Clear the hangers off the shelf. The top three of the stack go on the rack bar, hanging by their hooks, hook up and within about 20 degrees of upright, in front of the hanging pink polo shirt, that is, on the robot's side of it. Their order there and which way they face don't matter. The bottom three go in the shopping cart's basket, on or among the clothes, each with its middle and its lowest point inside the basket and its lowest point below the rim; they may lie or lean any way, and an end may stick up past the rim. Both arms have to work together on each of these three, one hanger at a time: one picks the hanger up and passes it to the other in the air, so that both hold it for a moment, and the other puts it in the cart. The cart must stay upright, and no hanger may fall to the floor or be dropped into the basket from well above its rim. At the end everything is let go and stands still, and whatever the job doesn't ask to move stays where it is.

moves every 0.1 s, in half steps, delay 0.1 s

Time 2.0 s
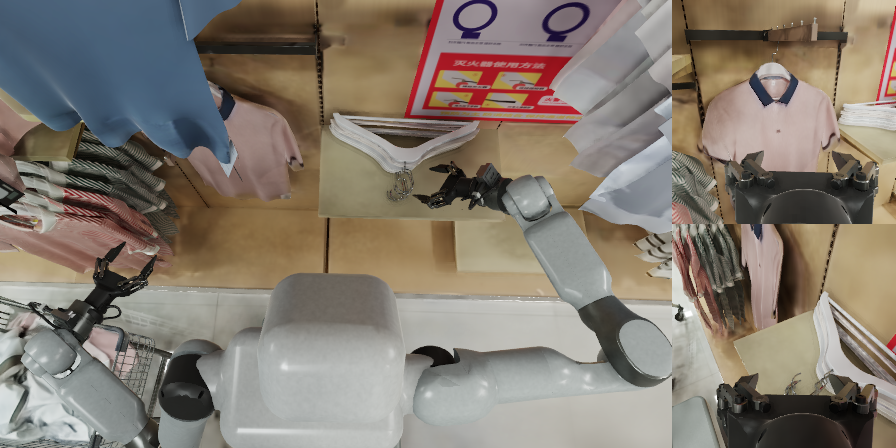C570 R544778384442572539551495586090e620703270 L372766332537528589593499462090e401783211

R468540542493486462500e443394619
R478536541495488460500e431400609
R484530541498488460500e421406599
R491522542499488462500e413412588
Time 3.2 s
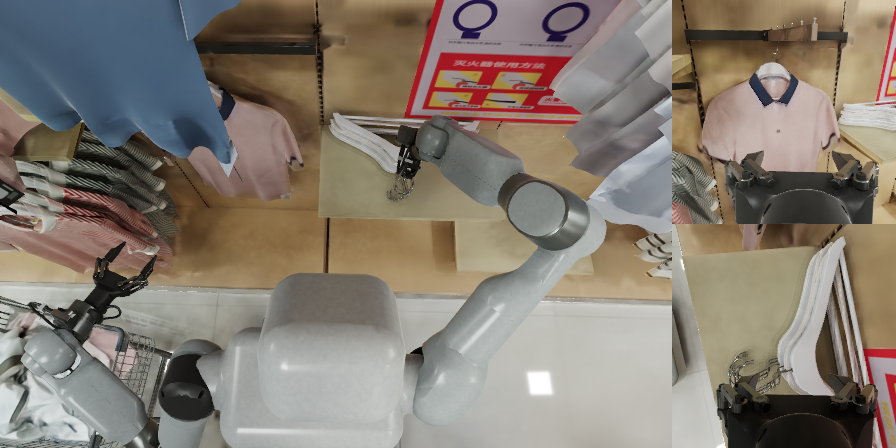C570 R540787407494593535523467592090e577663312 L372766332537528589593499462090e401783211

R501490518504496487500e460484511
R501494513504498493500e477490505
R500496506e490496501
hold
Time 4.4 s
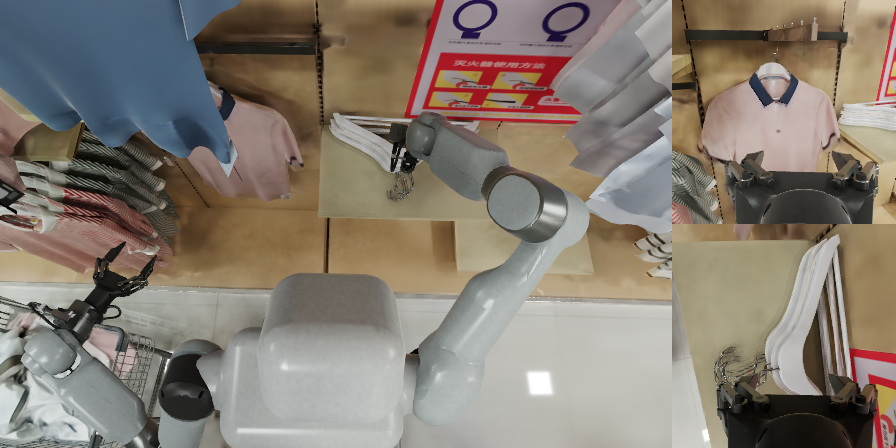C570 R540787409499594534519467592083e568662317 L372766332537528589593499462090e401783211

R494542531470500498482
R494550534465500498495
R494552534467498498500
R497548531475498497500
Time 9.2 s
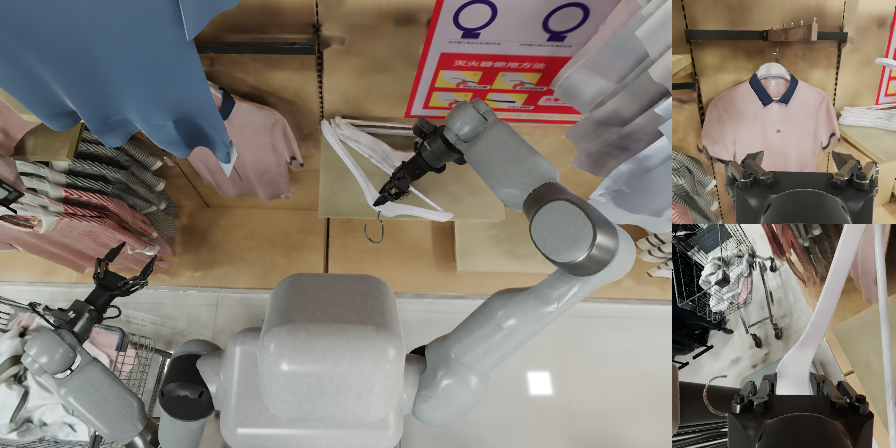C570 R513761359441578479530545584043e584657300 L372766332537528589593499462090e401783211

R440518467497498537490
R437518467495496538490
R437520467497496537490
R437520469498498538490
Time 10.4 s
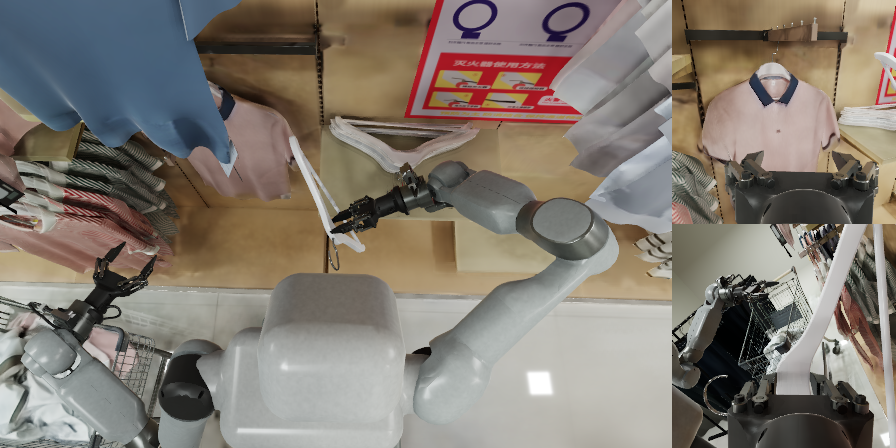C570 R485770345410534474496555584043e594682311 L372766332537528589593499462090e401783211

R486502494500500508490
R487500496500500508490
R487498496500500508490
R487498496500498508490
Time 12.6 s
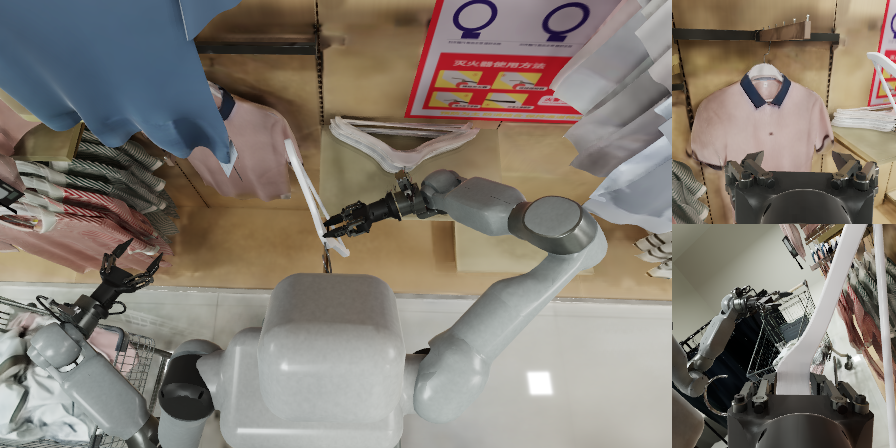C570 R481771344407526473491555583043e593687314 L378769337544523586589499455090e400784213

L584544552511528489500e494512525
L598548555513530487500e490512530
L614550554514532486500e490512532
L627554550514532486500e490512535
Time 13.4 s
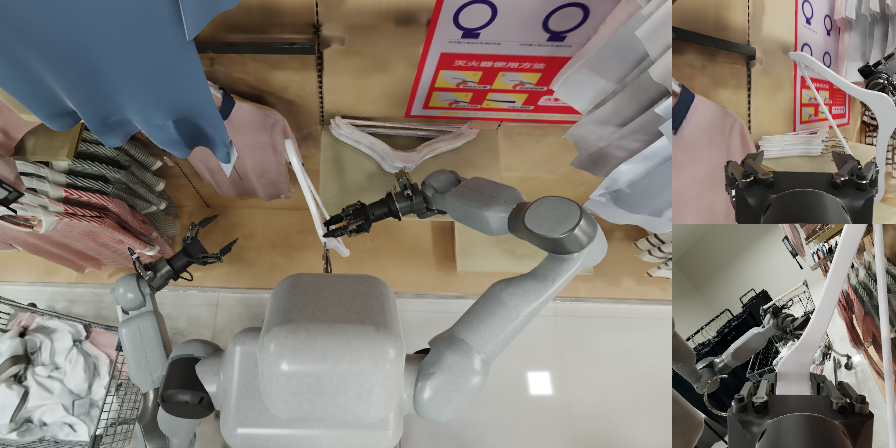C570 R481771344407526473491555583043e593687314 L428788355580494560560500420090e396788227

L646552492510530485500e487508538
L639550482509528486500e488506537
L628550471507526487500e490506535
L612542466506522489500e490504532
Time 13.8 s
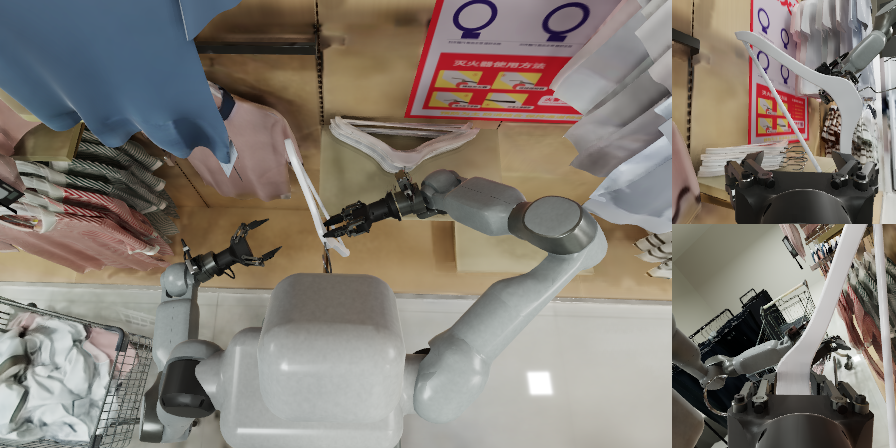C570 R481771344407526473491555583043e593687314 L457797351589481541542502409090e393790234

L598542463504518490500e491502528
L580536461504516493500e493502524
L563530464501514496500e493502521
L543522475501510496500e494500517
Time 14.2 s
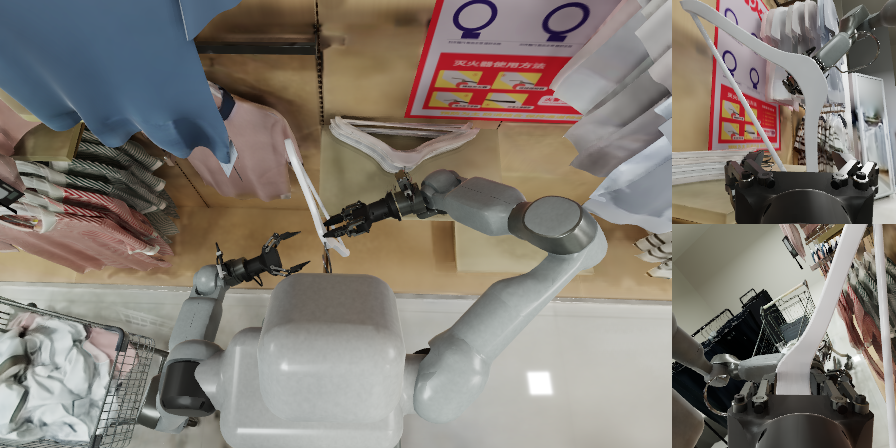C570 R481771344407526473491555583043e593687314 L474804344592475530531503405090e392790239

L524514485500506497500e497500511
L509508494e499500504
hold
hold
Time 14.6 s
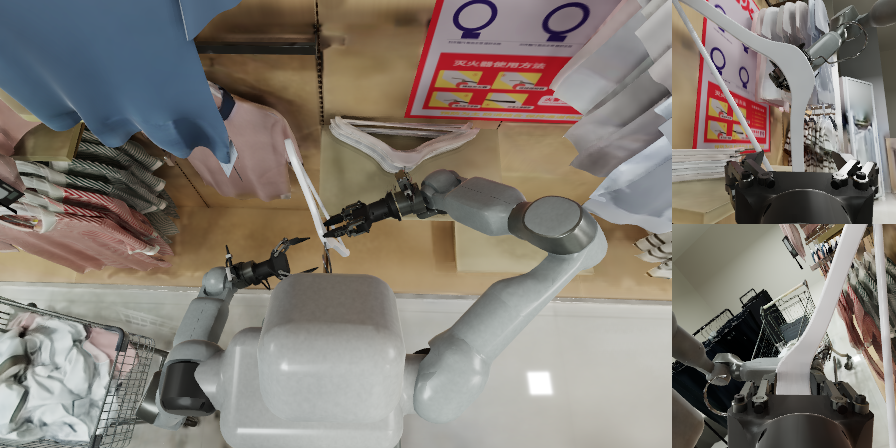C570 R481771344407526473491555583043e593687314 L477806342593474527529502404090e392790240

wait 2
L521482505500502500466
L541466510500504500466
L556454512501506499476
L559456512501504499493
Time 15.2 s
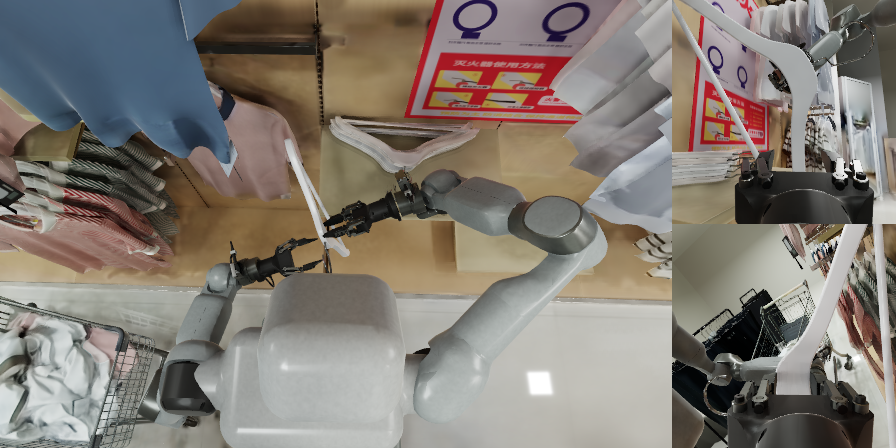C570 R481771344407526473491555583043e593687314 L483801344593475526527502404058e393791242

L541470508
L520484503
L510494502
L510494502
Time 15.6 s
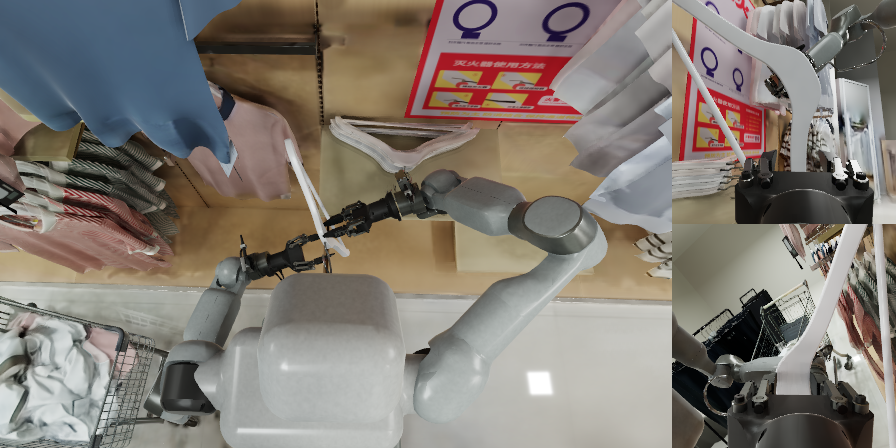C570 R481771344407526473491555583043e593687314 L489797345593474525526502404057e395792244

L510496502
L511496503
L513494502
L511494500
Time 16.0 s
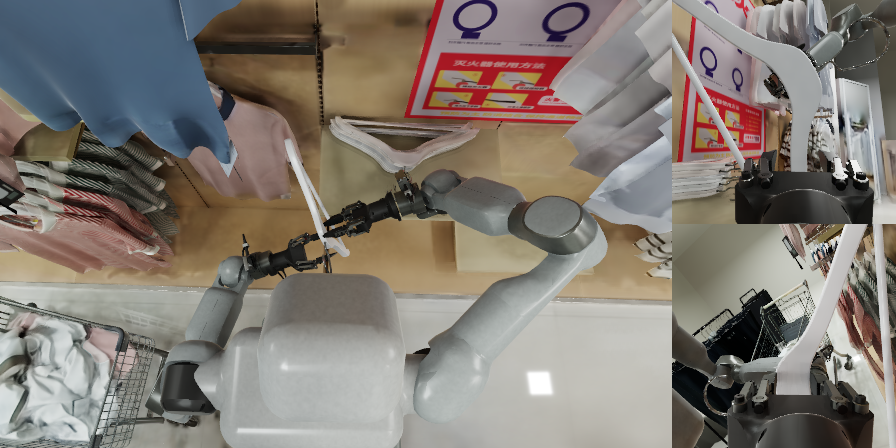C570 R481771344407526473491555583043e593687314 L491797345593474525526502404057e396793244

L508496500
L507496502
L510496502
L508496500
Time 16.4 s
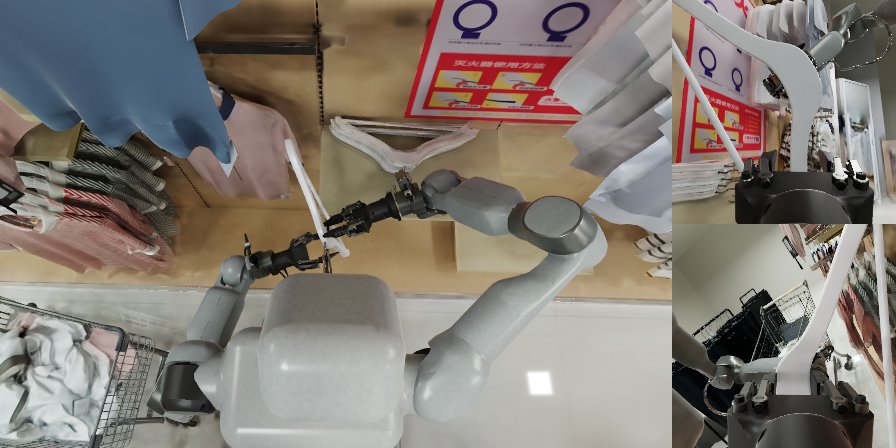C570 R481771344407526473491555583043e593687314 L492796346593474525526502404057e396793245

L506496500
hold
L503498500500502500460
L503498500500502500460
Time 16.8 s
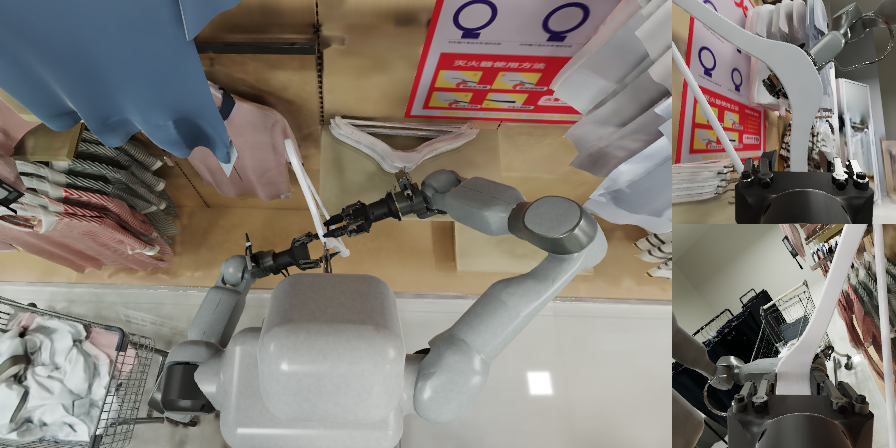C570 R481771344407526473491555583043e593687314 L493796346593474524526502403046e397793245

L500498500500500500460
L500500500500500500474
L500500500500500500478
L500500500500500500478
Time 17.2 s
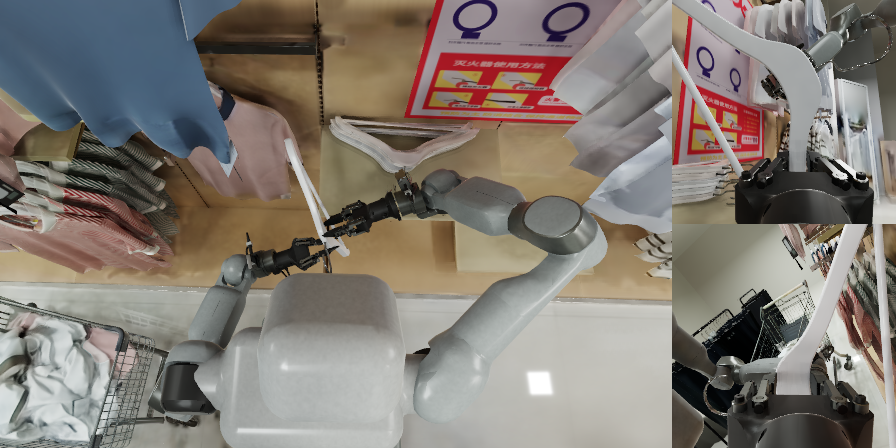C570 R481771344407526473491555583043e593687314 L493796346593474524526503403023e397793245

L499500501500500500478
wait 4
R499500499501500501522
R499500499501500501522
R501502499500500500520
R501502501500500500507
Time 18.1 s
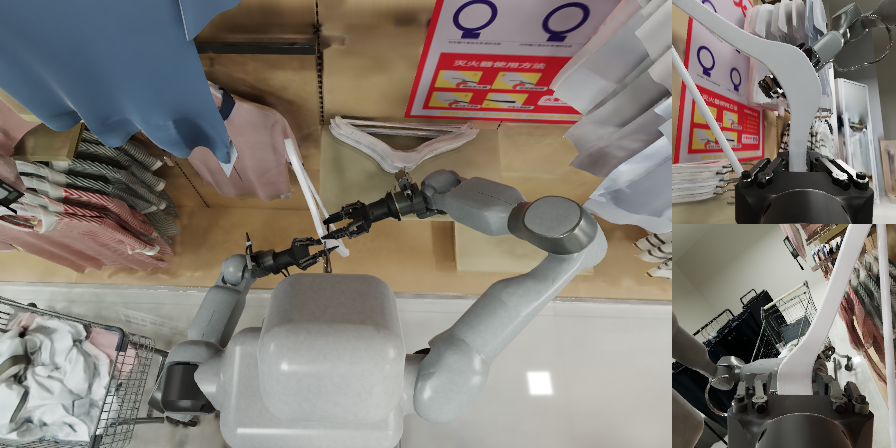C570 R481771344407525473490555583063e593687314 L493796346593474524526502403023e397793245

hold
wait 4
R503500500
R521484505
R539470512
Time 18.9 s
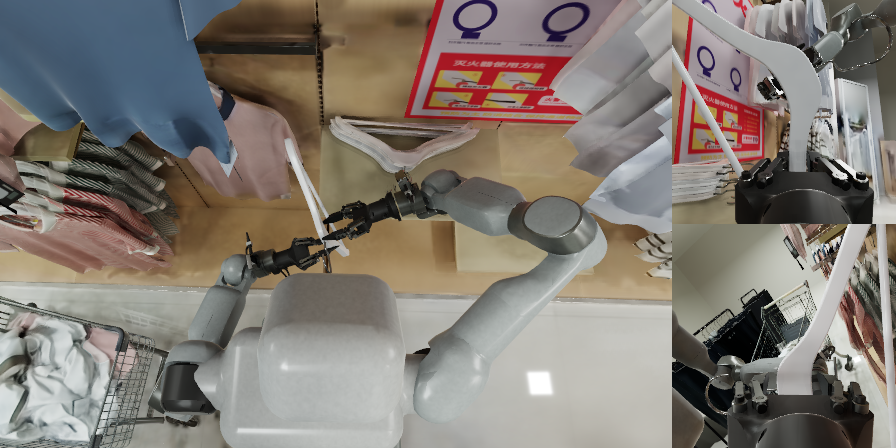C570 R483769344407525472490555583064e595686312 L493796346593474524526502403023e397793245

R548466520
R546470519
R527484510
R508494506
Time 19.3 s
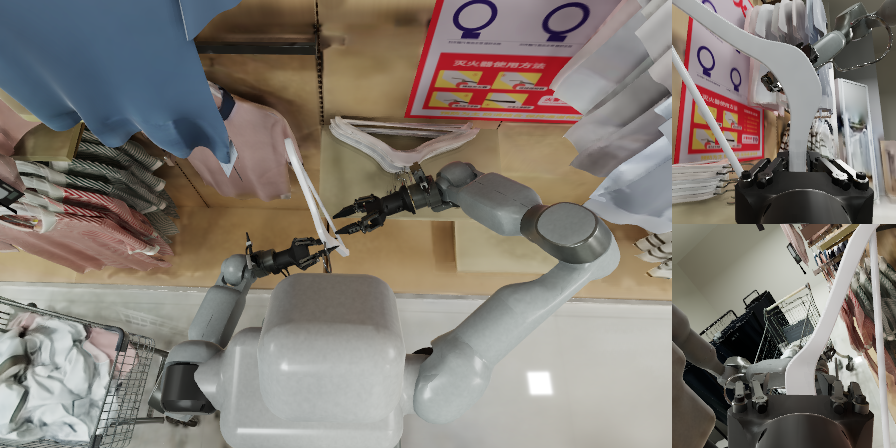C570 R490764346407525473490554583064e597685309 L493796346593474524526502403023e397793245

hold
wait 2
L480484491500490497490
L459468484499480493490
L440458472499472490490
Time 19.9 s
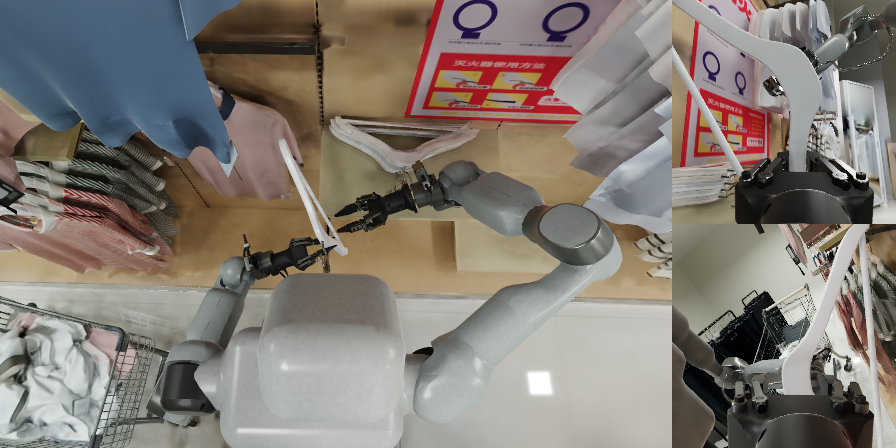C570 R490764346407525473490554583064e597684309 L489793345591472531533501405023e396791238

L431448469499468490490
L428446467497466489490
L428444467499466487490
L428446467499466487490
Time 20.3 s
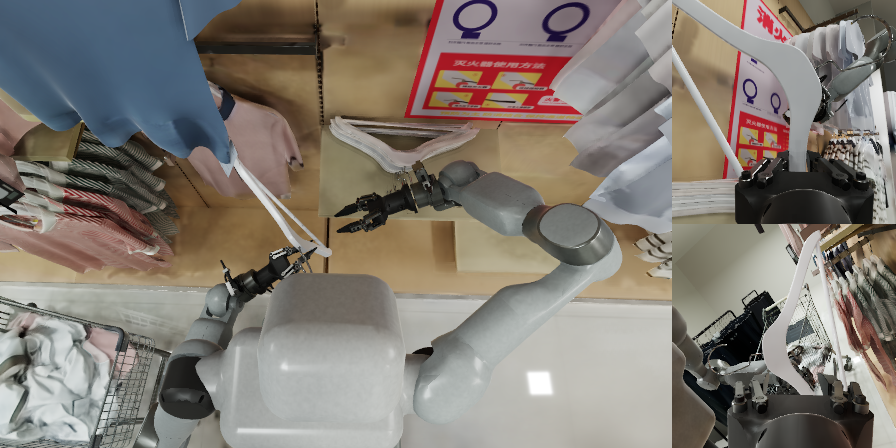C570 R490764346407525473490555583064e597684309 L474782339577465552555497417023e396783217

L427446468497466489490
L437452472497472491490e544454410
L447458477499476493490e546460427
L470478487499486496490
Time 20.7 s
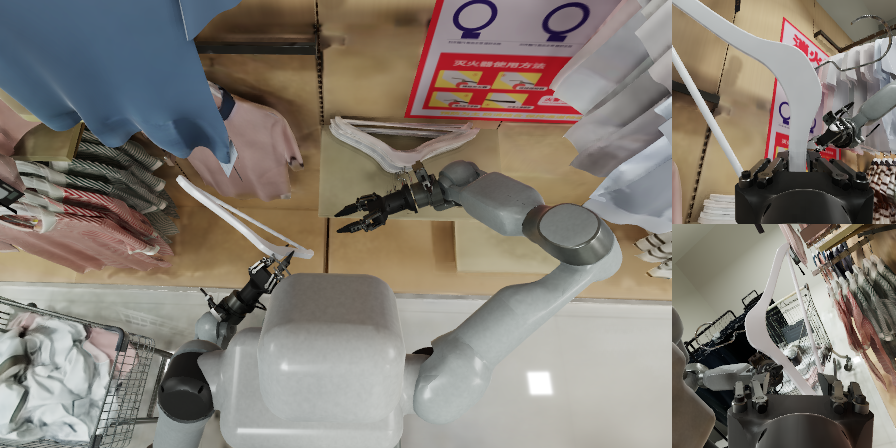C570 R490764346407525473490555583064e597684309 L460771334562460568571491430023e401775201

L492496494
hold
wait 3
L491494508499496496490e503500500
L467474532495488486490e503504503
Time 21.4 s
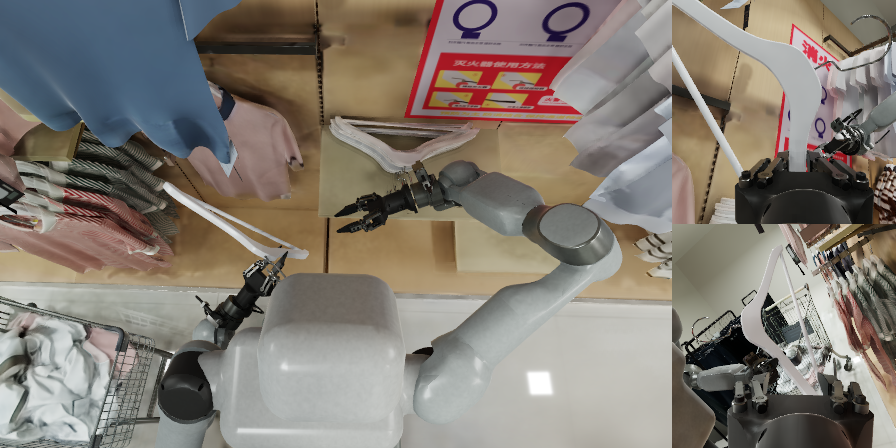C570 R490764346407525473490555583064e597684309 L458770334559460570573490432023e403773197

L437450559490478473490e501508507
L413432577486472463490e501512513
L397432584482470456490e501514516
L390440579478470452490e500516517
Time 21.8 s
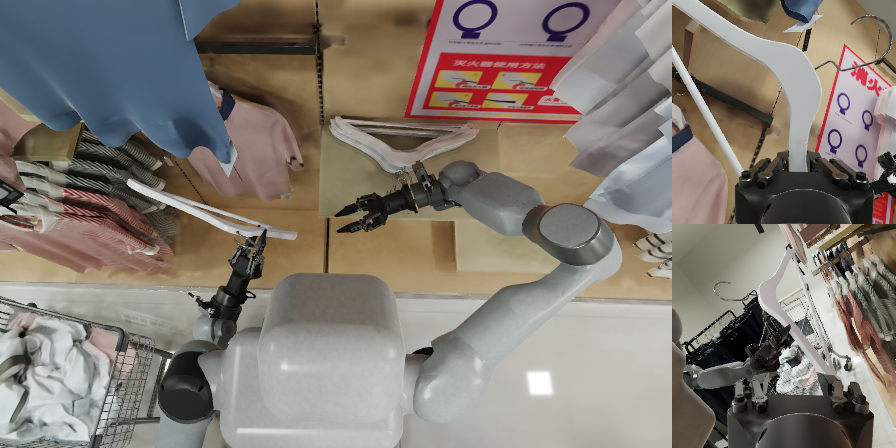C570 R490764346407525473490555583064e597684309 L440759350532457585578461451023e403775199

L399456571472474449490e500516517
L417470558471482450490e500516520
L441484546472488454490e500516520
L464494535472494460490e498514518
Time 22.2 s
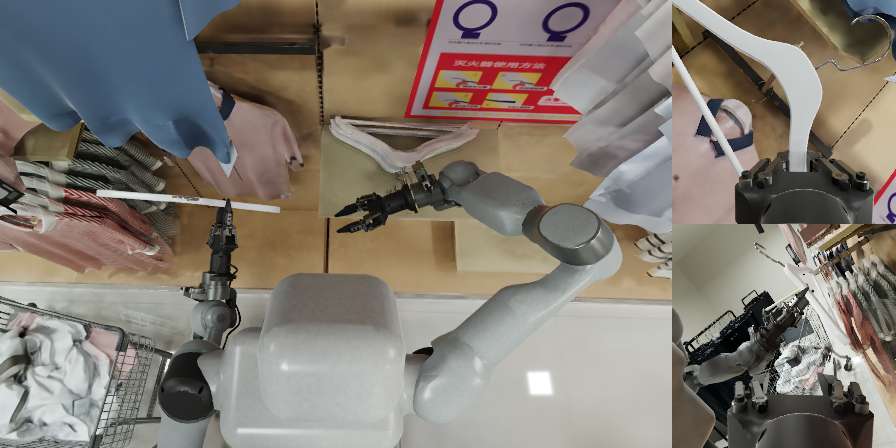C570 R490764346407525473490555583064e597684309 L420756363503472596562425477023e403778203

L487500524475498469490e498512516
L498498513483500477490e500510511
L504496507490502487490e500506508
L503496503e500502503
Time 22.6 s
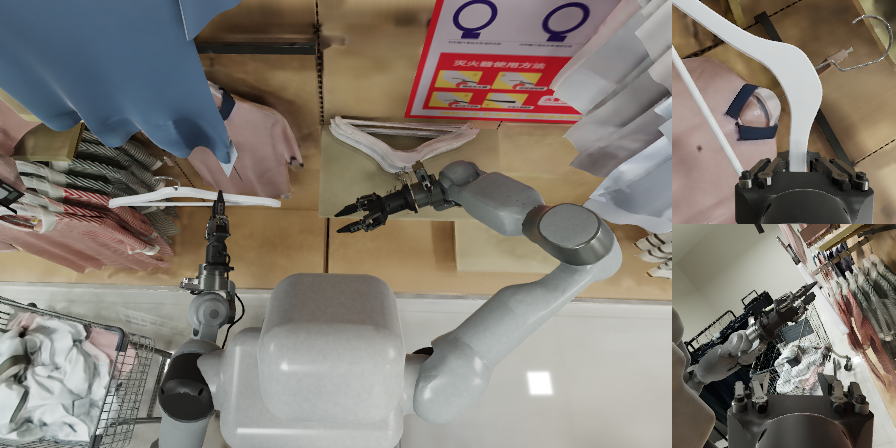C570 R490764346407525473490555583064e597684309 L419757367499487599547413490023e403780205

L500494500
hold
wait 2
R507514507500500494500e496498504
R524548524505496479500e480492517
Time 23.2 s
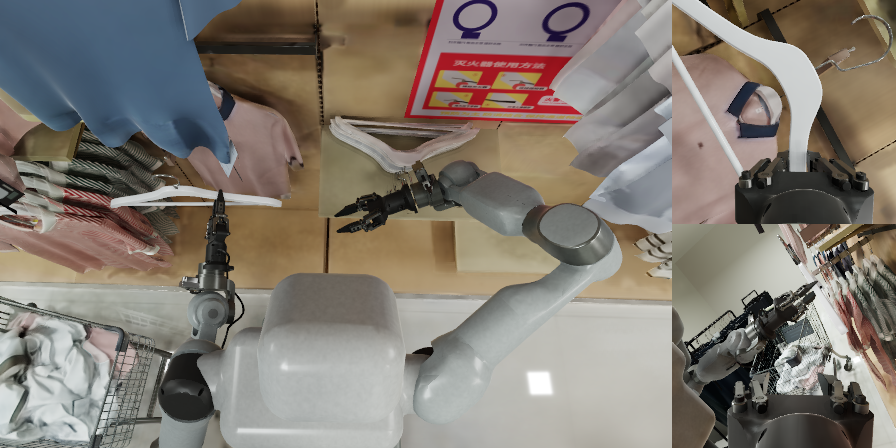C570 R491765347407526473491555583064e596684310 L419756367499487599547413489023e403780206

R550592552512492458500e459486535
R577620582515490441500e437482550
R605628610519488428500e419480560
R625614640525488420500e403482564
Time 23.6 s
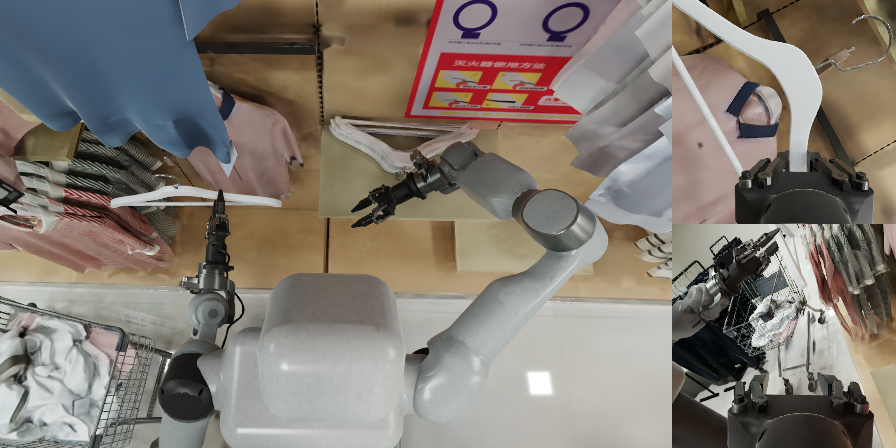C570 R507788362428563472506547588064e586681317 L419756367499487599547413489023e403780206

R635582664529490416500e395484561
R633540677532490418500e393488554
R615502675535492427500e396492545
R588474660533494437500e408496534
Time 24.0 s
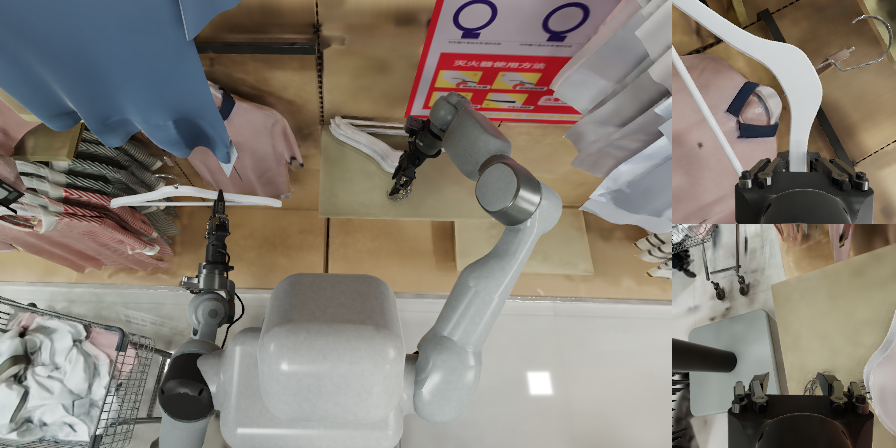C570 R536798396477597488521517596064e568678327 L419756367499487599547413489023e403780206

R559462624526496452500e429500525
R527470577517496475500e455502514
R508490531507498490500e479502507
R503500506
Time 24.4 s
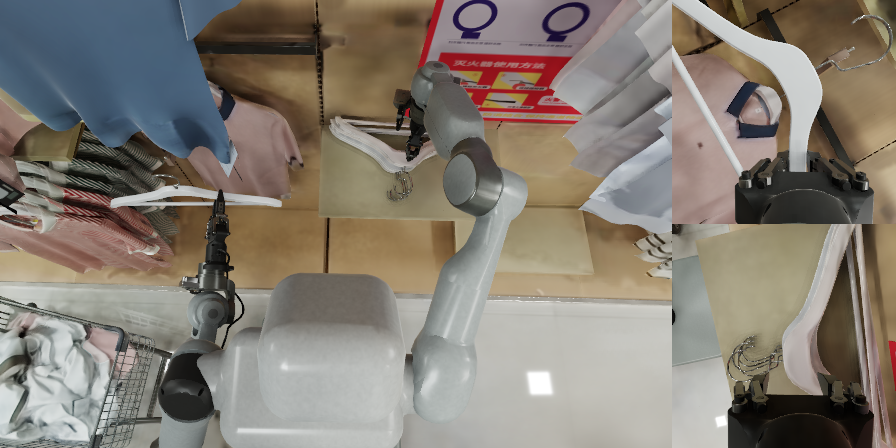C570 R544792413499600500521500598064e557677331 L419756367499487599547413489023e403780206

hold
hold
hold
R497512503 L501500507
R491524506 L500500514497502500490
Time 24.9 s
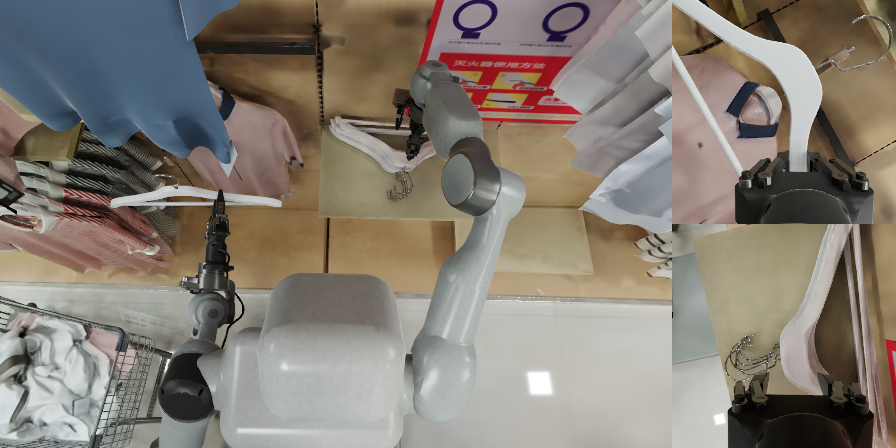C570 R544794414500600500521500598064e556679332 L419756367499487599547413489023e403781207

R486528505 L500506517494502500490
R483528505 L497504517494500500490
R482526507 L497504517494500500490e476504521
R484524504e504526510 L498504521e476508527
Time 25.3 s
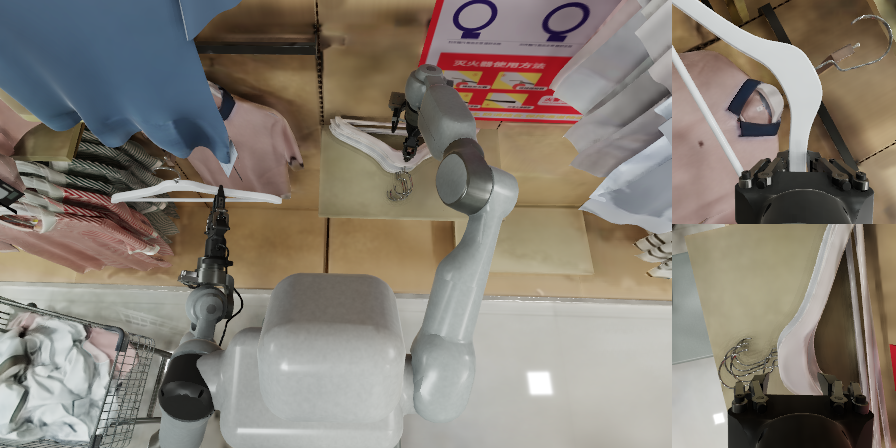C570 R542798415501600500521500598064e555682333 L418756370499491600547412492023e401783211

R486522503e506526509 L501504527497500500490
R486522503 L501506530494500500490
R491522506 L501504530
R490522504 L501504530496500499490
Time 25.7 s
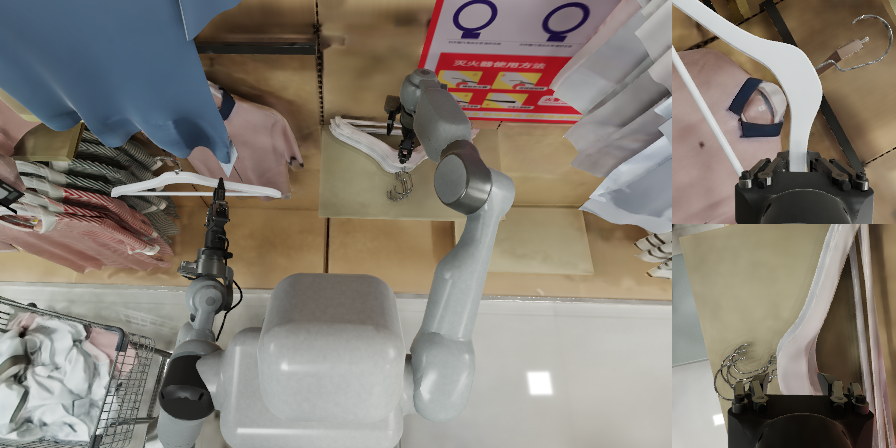C570 R540803415500600500521500598064e555685335 L418756376500492600548412493023e398785217

R487522504 L501508530
R490516501 L502504528
R493510501 L501506530497502500490
R496508501e508516503 L501506530
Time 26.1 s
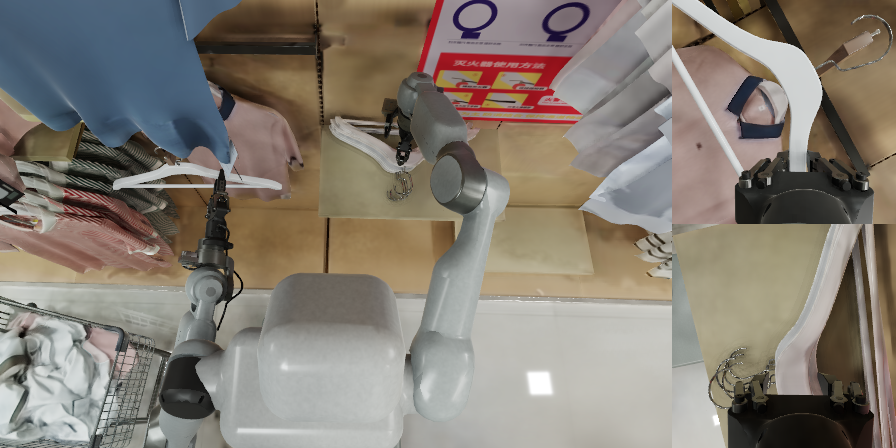C570 R539806416501600500521500598064e554688336 L418756382500494600547412495023e398788224

R496508501e508518503 L500504531
R496510499 L501508530497500500490
R500508500 L501508530
R499508501 L502506528496500499490
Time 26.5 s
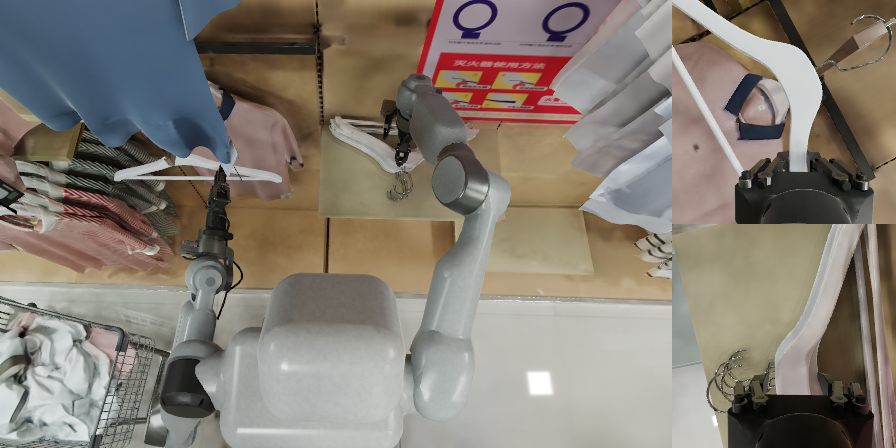C570 R539808416500600500521500598064e555690336 L418756388500495600548412495023e397791231

R499508501 L501506530
R499508501 L501502530
R499506501 L501506530
R497506500 L502508531497500500490
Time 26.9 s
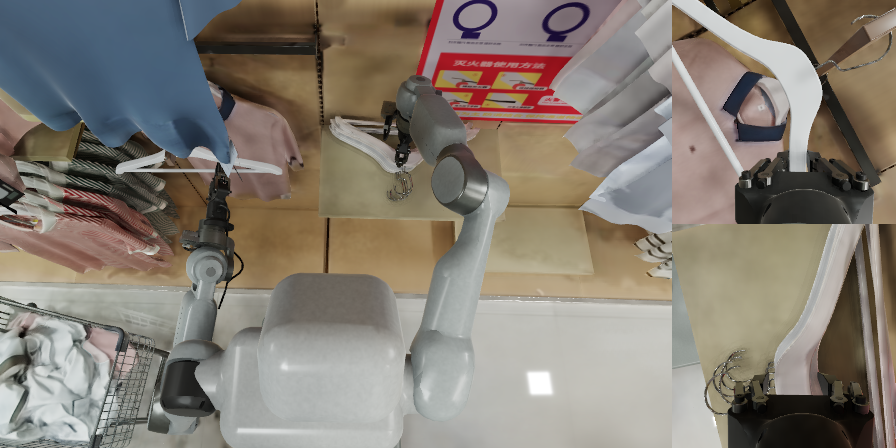C570 R539809416501600500521500598064e555691336 L418756393500496600547412497023e397792238

R497506500 L502508531
R497508500e507516502 L502506531497500500490
R497508500e508516503 L502506528
R496506499 L501506527497500500490
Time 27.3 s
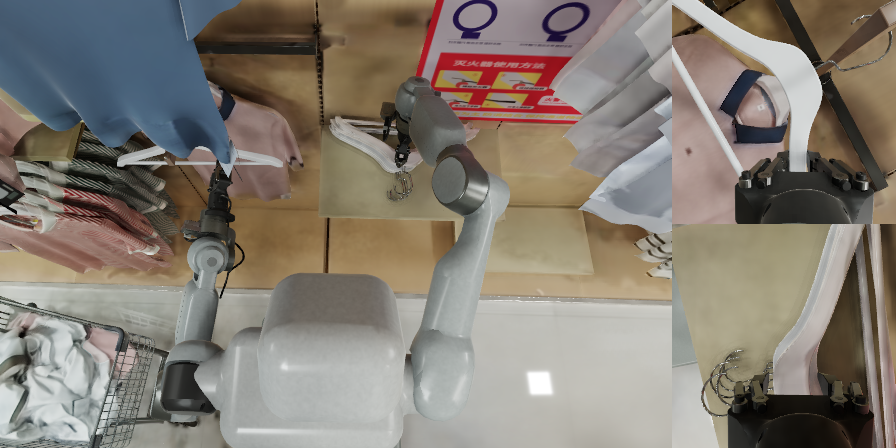C570 R539810416501600500521499598064e555692336 L418756399499497600548412498023e398794245

L501510524
L503508523
L503510520497500500490
L501508518
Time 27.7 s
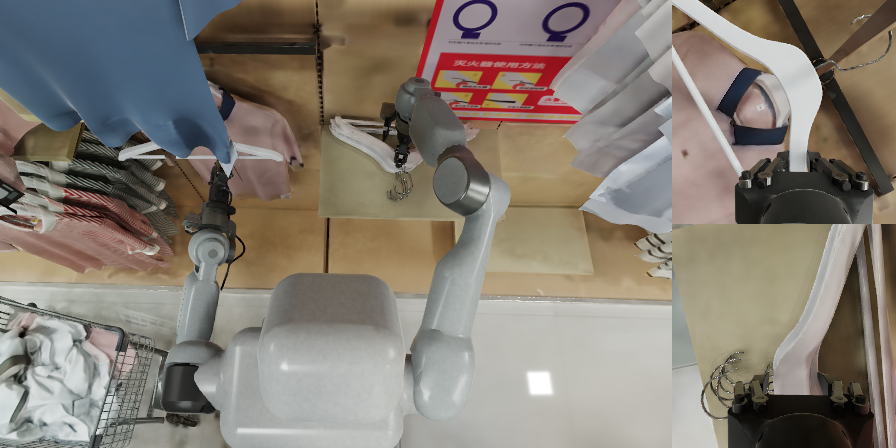C570 R538810416500600500521500598064e556692336 L418757404499498600548412499023e398794249

L501508518
L501508516497502500490
L503508514
L500506511
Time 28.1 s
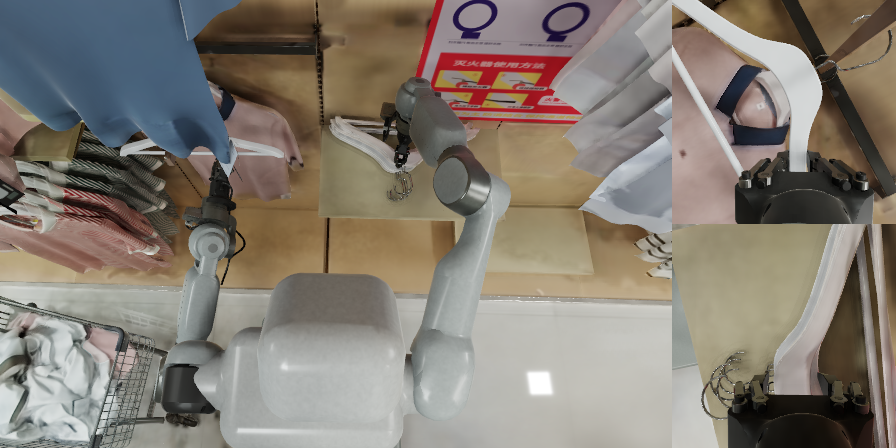C570 R538811416500600500521500598064e556693336 L418757407500499600548412499023e398794252

R500500500499500501460 L500510508
R500500500499500501460 L503514506
R500500500500500500460 L503516506
R500500500500500500460 L501514504
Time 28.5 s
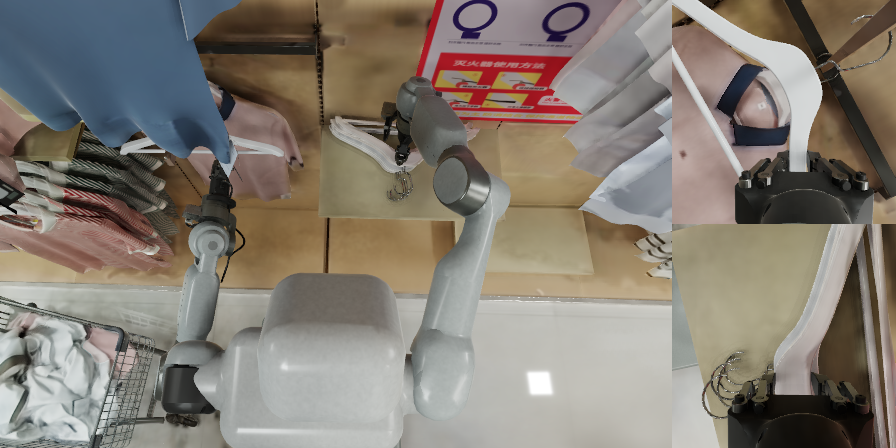C570 R539811416500600500521500598046e556693336 L418758408500499600548412499023e398794253

R500500500500500500460 L501514504
R500500500500500500460 L501514504
L500512503
L501512501
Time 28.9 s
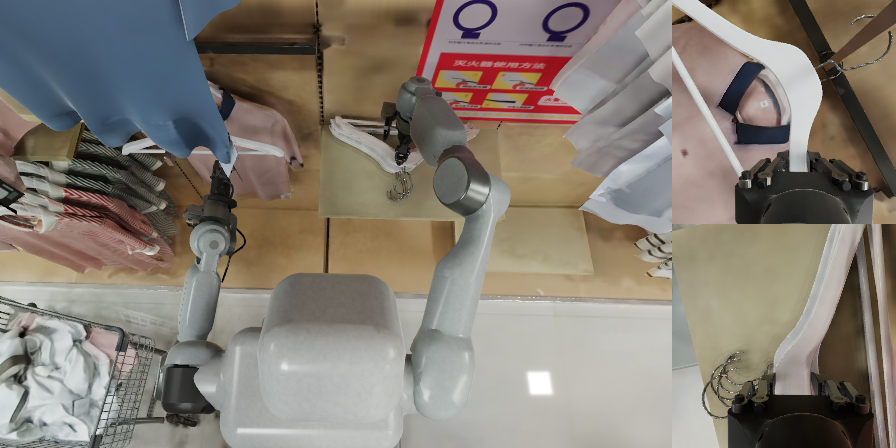C570 R539811416500600500521500598046e556693336 L418760409500499600548412499023e398794253

L501514501
Re508508500 L501518501
Re508508500 L500518500
R497502497 L501516499
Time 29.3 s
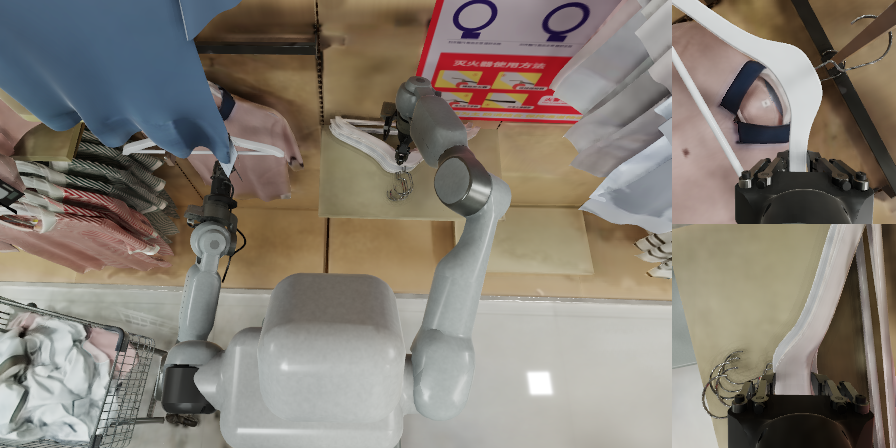C570 R539810416500600500521500598046e557693336 L418761409500499600548412499023e398795253

L501512499
L503508500
L501506501
L500508500
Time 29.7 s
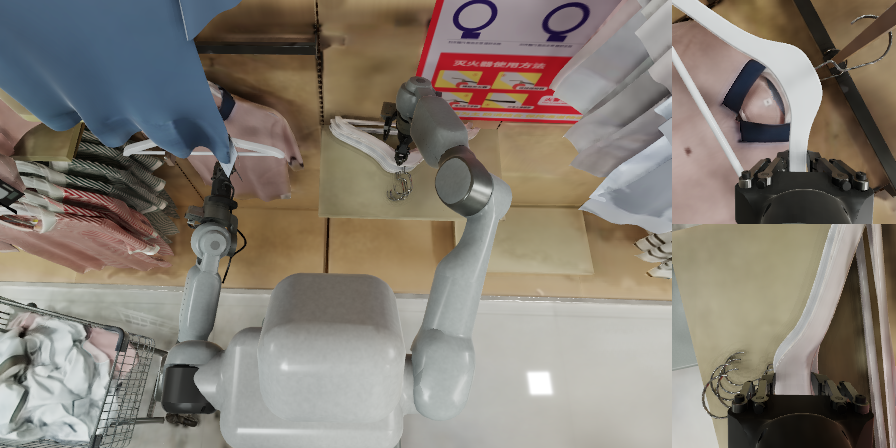C570 R538811416500600500521500598046e557693336 L418762409500499600548412499023e398795252

L500506500
hold
hold
L500504500499500499540
L500502500499500499540
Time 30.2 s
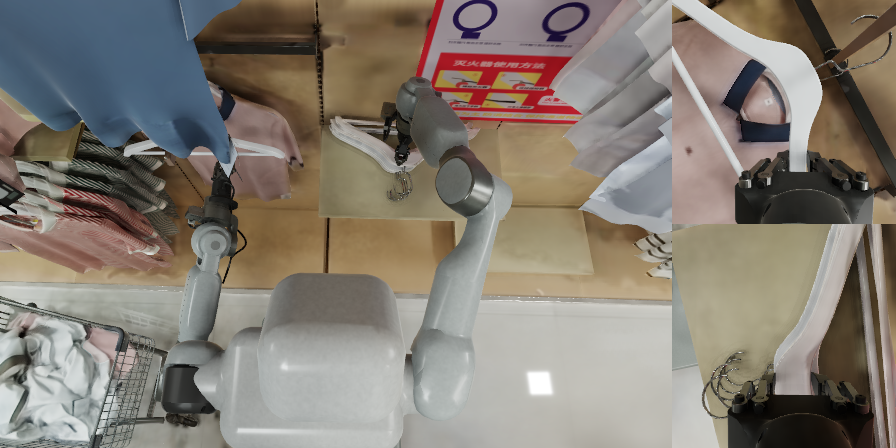C570 R538811416500600500521500598046e557693336 L418762409500499600548412499028e398795252

L500502500499500499537
L500500500500500500519
L500498500500500500506
hold
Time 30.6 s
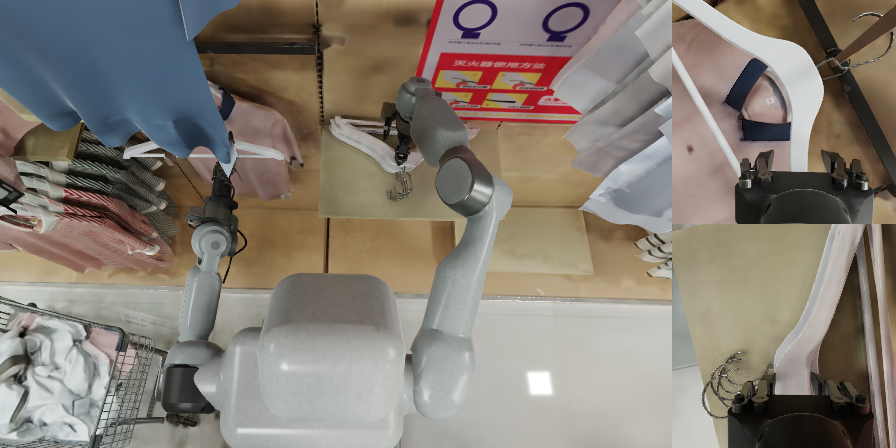C570 R538811416500600500521500598046e557694336 L418763409500500600547412500065e398795252

hold
hold
hold
hold
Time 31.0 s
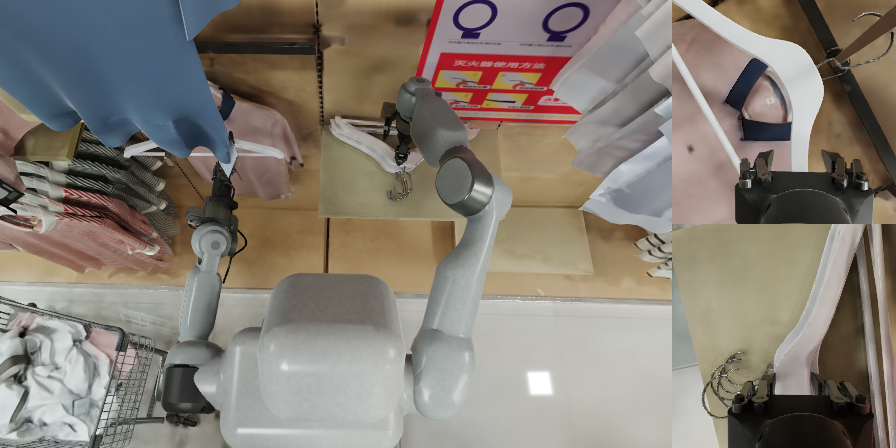C570 R538811416500600500521500598046e557694336 L418763409500500600547412500065e398795252

hold
L500496494
L502492490
L500484475501500501500
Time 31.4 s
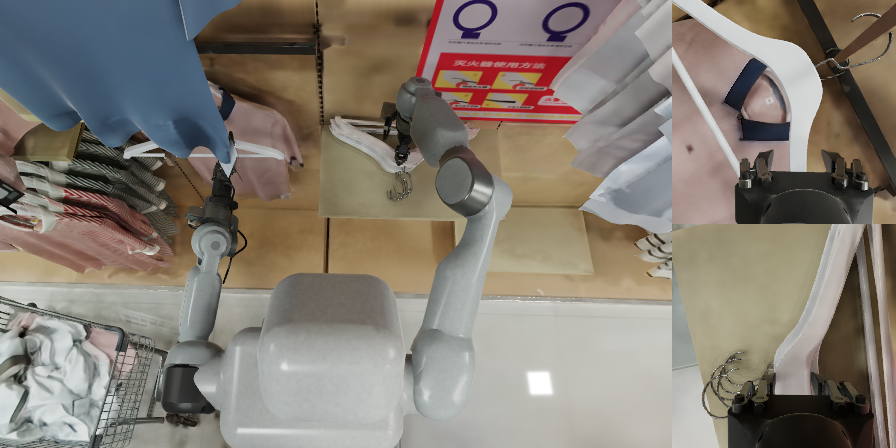C570 R538811416500600500521500598046e557694336 L419762408500500600547412500065e398794251

L501474460504500501500
L503472460510502504500
L505474465517504506500
L506480472523506509500
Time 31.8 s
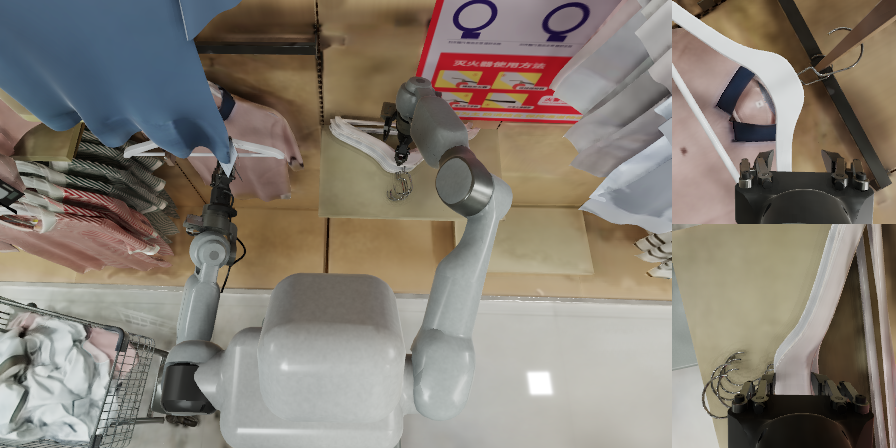C570 R538811416500600500521500598046e557694336 L420755400503489599550414489065e397793244

L506486477528508512500
L504494482528508512500
L504500482528508512500
L506496483530508510500
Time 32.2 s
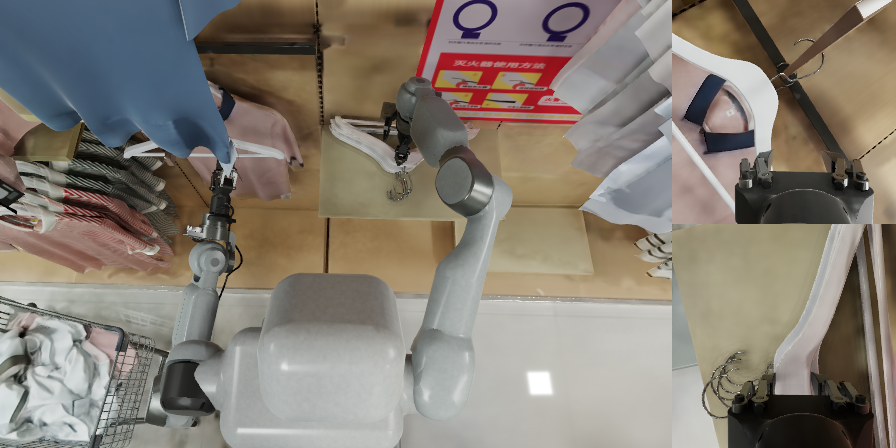C570 R538811416500600500521500598046e557694336 L423751395511470595555422469065e395792240

L506500486528508512500
L509498486528508512500
L509496486528508512500
L507496487525508512500
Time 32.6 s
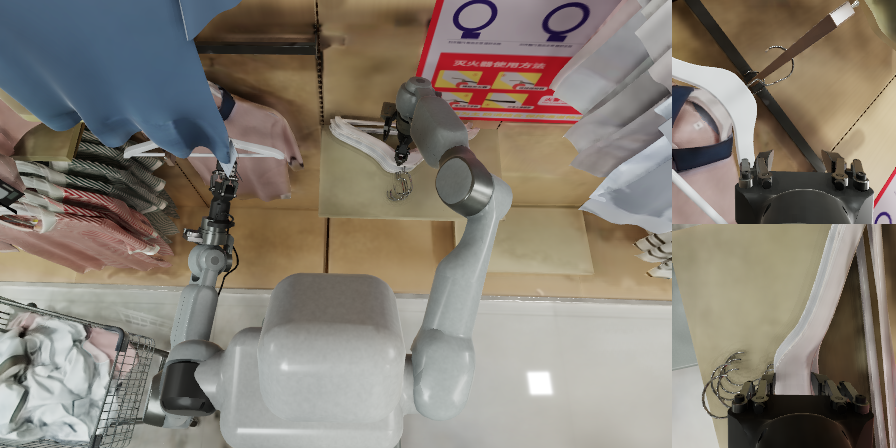C570 R538811416500600500521500598046e557694336 L425748391520450584557436449065e394792241

L504498490523506509500
L501502496513502504500
L500508503
hold
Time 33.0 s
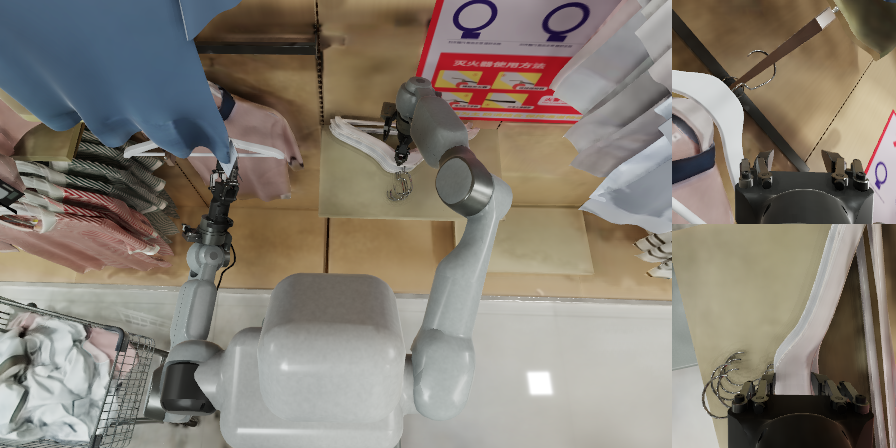C570 R538811416500600500521500598046e557694336 L425748390524443578558444441065e394792243

hold
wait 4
L511506494501502504500e497498497
L544526479507508518500e496498496
L587560457512516536500e494496494
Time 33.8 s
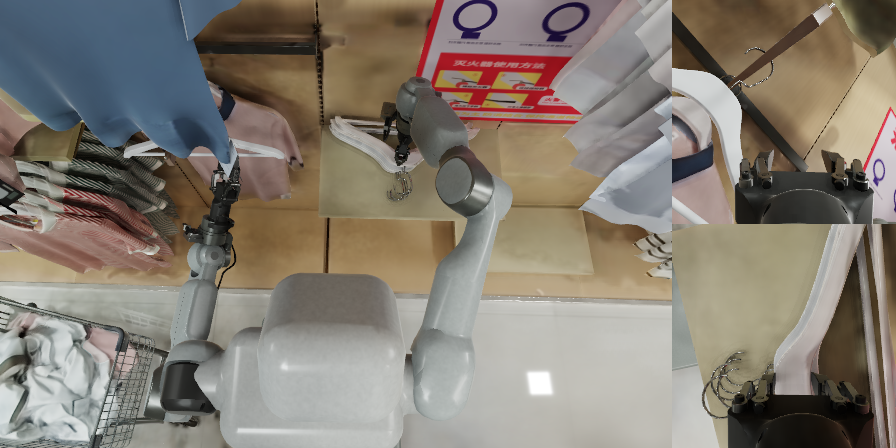C570 R538811416500600500521500598046e557694336 L430749388530442576560450438065e394792243

L622602434516526548500e493496490
L645640406518536555500e492494491
L649670380515544558500e492494489
L635684360513548557500e492494489
